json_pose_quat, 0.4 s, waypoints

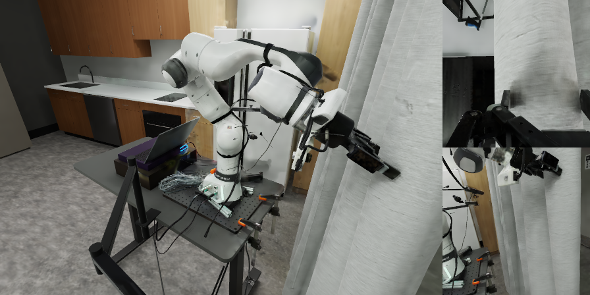R -233 -550 487, 18 -86 -47, 98 21 1, 78. Camera -782 -490 727, 74 51 -43, 57 -82 0
{"arm": {"position": [-0.233, -0.550, 0.487], "rotation": [0.403, 0.541, 0.664, -0.323], "gripper": 0.078}}

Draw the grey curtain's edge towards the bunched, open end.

{"arm": {"position": [-0.348, -0.577, 0.489], "rotation": [0.396, 0.541, 0.670, -0.320], "gripper": 0.039}}
